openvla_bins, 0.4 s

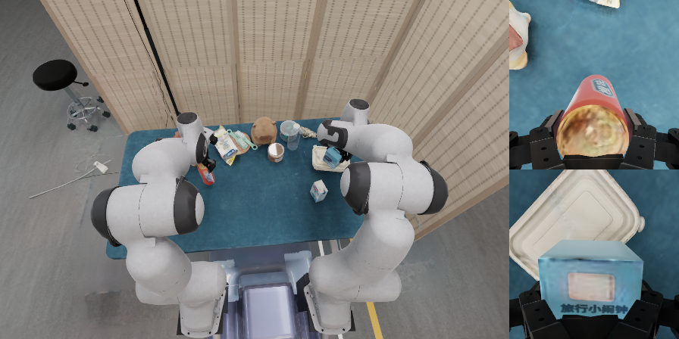R 375 -67 1206, 1 51 86, 64 66 -40, 68. L -226 -11 1166, 1 50 86, 88 40 -25, 54. Camera 1171, 0 -50 -87

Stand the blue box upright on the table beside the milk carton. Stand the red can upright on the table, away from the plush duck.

144 167 114 128 110 96 86 140 149 117 129 110 98 41
